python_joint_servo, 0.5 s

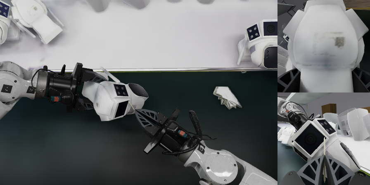R joints -105 -39 48 -117 29 -13 0, 305 3 147, 62 78 -11, 77 -63 -11, 2. L joints 52 -31 -26 -86 -12 -44 -43, 371 103 133, 1 -90 -44, -73 30 -62, 65. Camera 144 1 836, 31 0 -95, 0 -100 0
right.servo_j([-1.837, -0.683, 0.829, -2.048, 0.507, -0.222, 0.005])
right.gripper.move(0.002)
left.servo_j([0.910, -0.542, -0.453, -1.504, -0.202, -0.760, -0.754])
left.gripper.move(0.065)

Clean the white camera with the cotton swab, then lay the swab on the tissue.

right.servo_j([-1.851, -0.697, 0.811, -2.036, 0.483, -0.230, -0.004])
right.gripper.move(0.000)
left.gripper.move(0.025)
